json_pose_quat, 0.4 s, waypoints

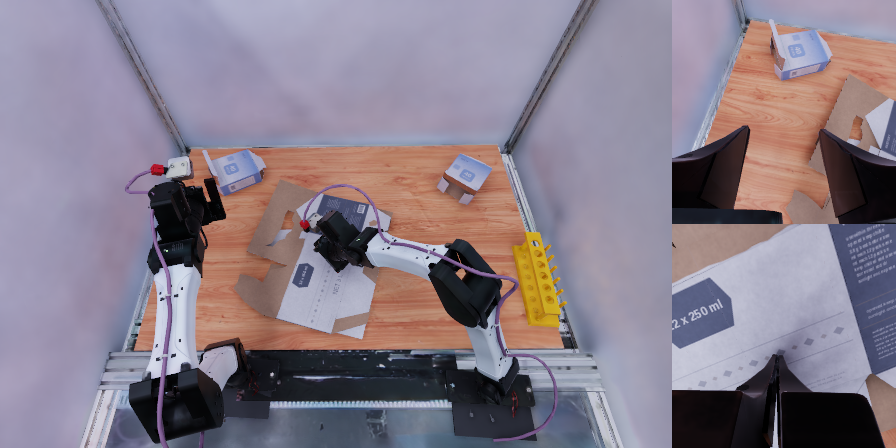R 309 92 26, 35 45 -82, 81 -59 1, 0. L 336 400 261, 90 24 -36, 26 -97 0, 71. Camera -146 34 953, 53 5 -85, 6 -100 -2
{"right": {"position": [0.309, 0.092, 0.026], "rotation": [0.129, -0.851, -0.432, -0.269], "gripper": 0.000}, "left": {"position": [0.336, 0.400, 0.261], "rotation": [0.072, -0.818, -0.107, -0.560], "gripper": 0.071}}

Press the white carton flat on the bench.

{"right": {"position": [0.318, 0.078, 0.060], "rotation": [0.138, -0.851, -0.412, -0.293]}, "left": {"gripper": 0.070}}
